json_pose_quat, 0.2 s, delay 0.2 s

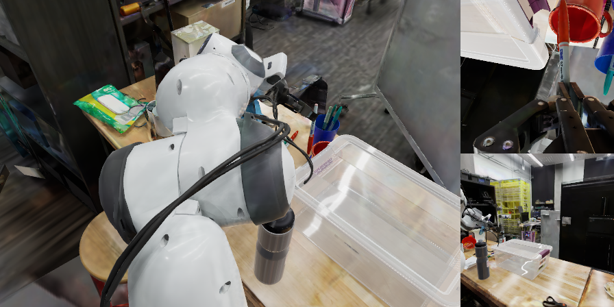R 646 380 218, 60 -53 -60, 38 85 -37, 9. Camera 2 -9 807, 47 52 -71, 74 -68 0
{"arm": {"position": [0.646, 0.380, 0.218], "rotation": [0.368, 0.110, 0.889, -0.251], "gripper": 0.009}}

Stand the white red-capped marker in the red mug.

{"arm": {"position": [0.657, 0.392, 0.221], "rotation": [0.392, 0.160, 0.873, -0.240], "gripper": 0.000}}
